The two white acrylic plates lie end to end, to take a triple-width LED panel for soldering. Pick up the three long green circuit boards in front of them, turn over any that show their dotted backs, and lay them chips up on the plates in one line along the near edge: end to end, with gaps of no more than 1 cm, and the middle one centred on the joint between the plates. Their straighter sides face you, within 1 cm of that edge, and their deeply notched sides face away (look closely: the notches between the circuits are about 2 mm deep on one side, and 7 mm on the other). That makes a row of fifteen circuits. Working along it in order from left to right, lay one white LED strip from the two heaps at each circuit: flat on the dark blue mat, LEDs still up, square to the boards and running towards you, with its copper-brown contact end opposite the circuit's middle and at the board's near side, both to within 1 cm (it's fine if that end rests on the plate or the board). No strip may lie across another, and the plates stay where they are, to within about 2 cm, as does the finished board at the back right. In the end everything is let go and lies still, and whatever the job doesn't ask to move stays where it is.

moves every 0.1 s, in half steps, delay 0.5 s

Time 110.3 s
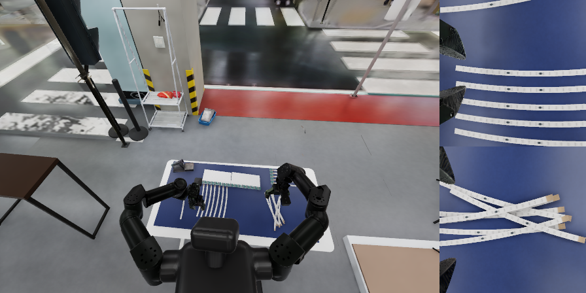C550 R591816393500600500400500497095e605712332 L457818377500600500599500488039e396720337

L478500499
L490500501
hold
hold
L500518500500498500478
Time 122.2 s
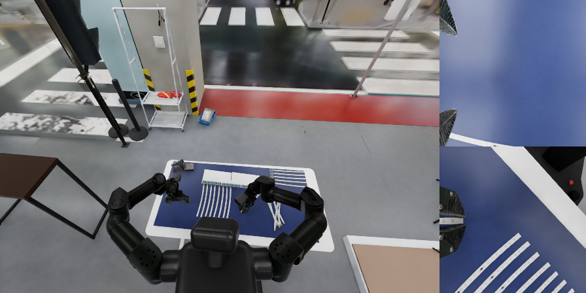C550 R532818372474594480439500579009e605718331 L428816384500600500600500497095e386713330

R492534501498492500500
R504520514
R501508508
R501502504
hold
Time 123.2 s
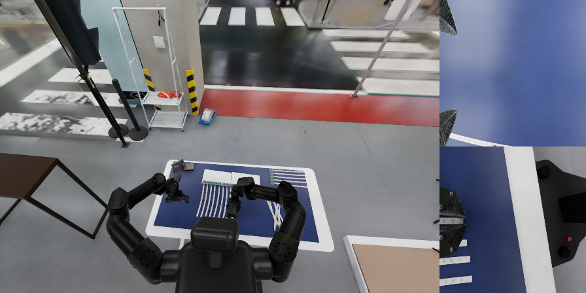C550 R516827361491594467403500526009e584724344 L428816384500600500600500497095e386713330

hold
R498500498500500500508
R500500498500500500508
R504480501500500500507
R508460503
R552460515504500499525
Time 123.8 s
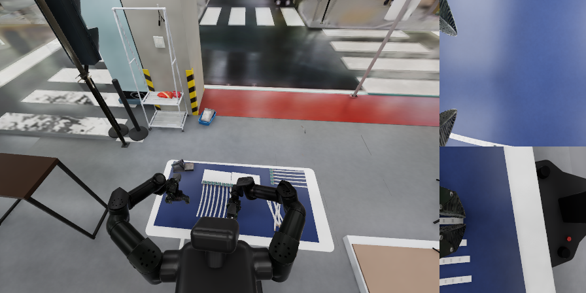C550 R516827361491594467403500526009e584724345 L428816384500600500600500497095e386713330

R594470526508500499524
R629480533510502497519
R633484531510502497508
R637490532510502497500
R639492532510502497500
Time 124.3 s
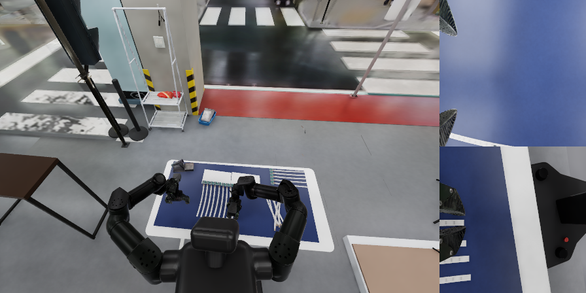C550 R518823361491594467403500525018e587721344 L428816384500600500600500497095e386713330

R639496532509502495500
R639498532510502497500e529476474
R639502532510502497500e522480481
R644502534509502495500
R633504531507502495500
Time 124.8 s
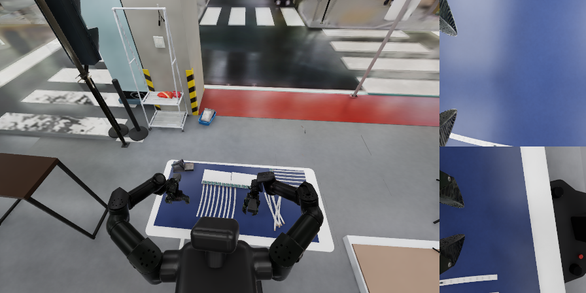C550 R548818368493596474403499525039e601714335 L428816384500600500600500497095e386713330

R625506530507504495500
R590506523506502497500
R560506514504502497500
R525502507
R508500503
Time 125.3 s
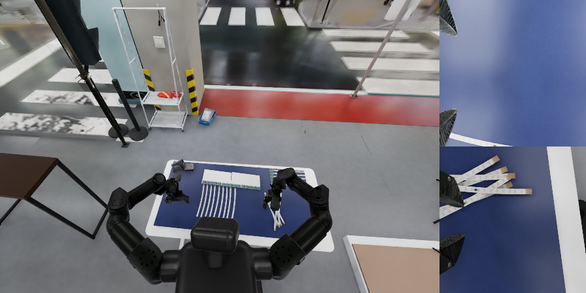C550 R582818376495598482403499524039e608710330 L428816384500600500600500497095e386713330

hold
hold
hold
R488504487500502500479
R478508473500506500479
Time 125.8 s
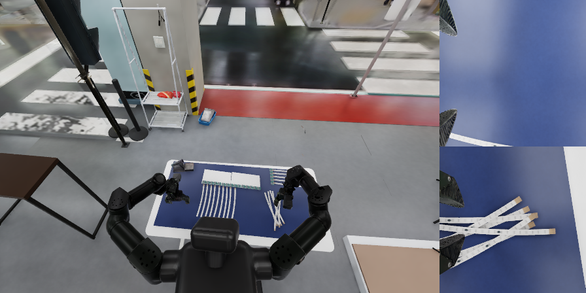C550 R599819380497599485403500526039e607711330 L428816384500600500600500497095e386713330

R466518454500508502483
R463526450500508502492
R473520463
R490518483
R501522496
R504520497
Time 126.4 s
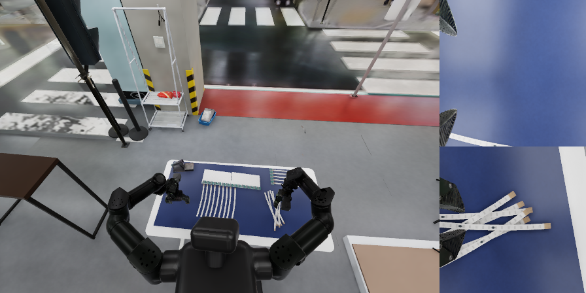C550 R597820378497599486404501528026e609711328 L428816384500600500600500497095e386713330

R504512497
R502506498
R502504498
R502502498
R502502498
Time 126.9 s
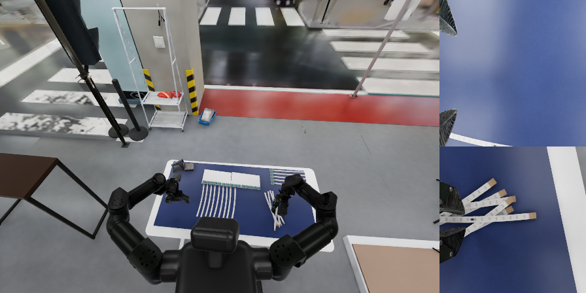C550 R592825371495599486405499531019e613712323 L428816384500600500600500497095e386713330

R502502498500502498489
R502502498500502498489
R502502498500500500491
R504502497
R504484497
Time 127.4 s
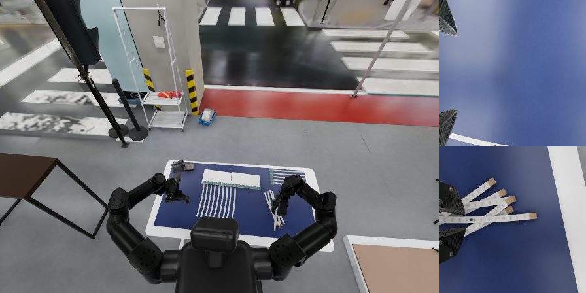C550 R592826371495599486405499532019e613712323 L428816384500600500600500497095e386713330

R504466497
R497454504
R493454509
R493470509
R495486507
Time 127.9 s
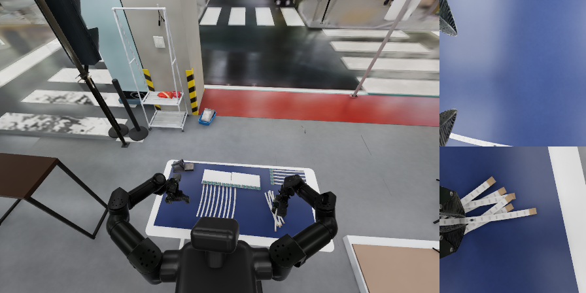C550 R592826371495599486405500532009e613712323 L428816384500600500600500497095e386713330

R495496505
R495496505
R495496505
R495496505
R497496504
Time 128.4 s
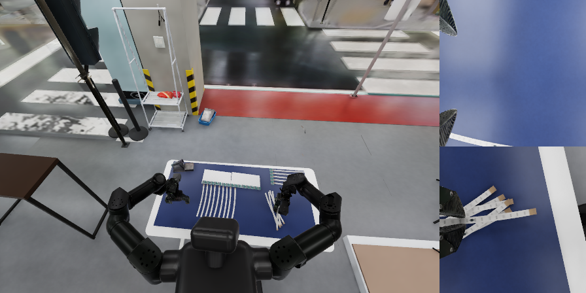C550 R593819371496599486405501532009e615709320 L428816384500600500600500497095e386713330

R499498504
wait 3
R490498503500512500500
R483498506500524500500
R467498506498544500500
R454498506498560500500
R442498506498570502500
R438498506498574502500
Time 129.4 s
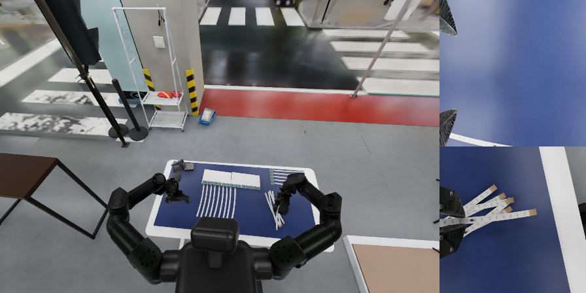C550 R592818371495599486406500533009e615709320 L428816384500600500600500497095e386713330

R436498506498574502500
R434498507498574502500
R435498509498574502500
R433500509498574502500
R431500509498574502500
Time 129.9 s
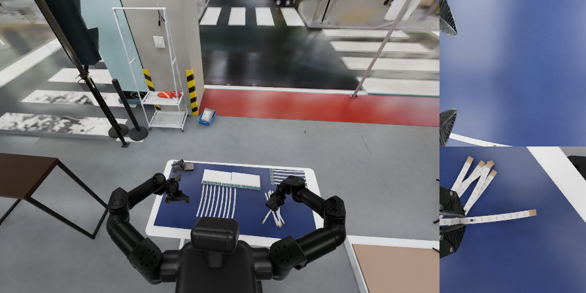C550 R582817376489599491434500575009e618709316 L428816384500600500600500497095e386713330

R431502509498574502500
R431502513500572502500
R431502513500572502500
R431504513498576502500
R429506511497576504500e446566533
